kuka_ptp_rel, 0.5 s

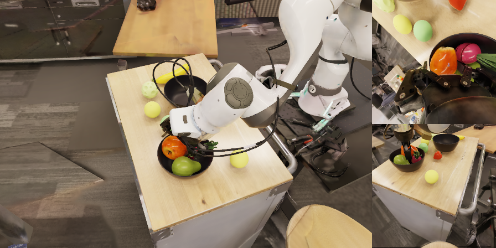R joints 25 26 -12 -104 -34 137 3, 690 92 58, 31 -39 -87, -49 71 -50, 87. Camera 843 557 728, -25 -60 -76, -92 38 0

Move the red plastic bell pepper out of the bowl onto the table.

PTP_REL {A1 0.03, A2 -0.05, A3 -0.05, A4 -0.16, A5 -0.23, A6 0.26, A7 -0.02}
GRIP(42.9)
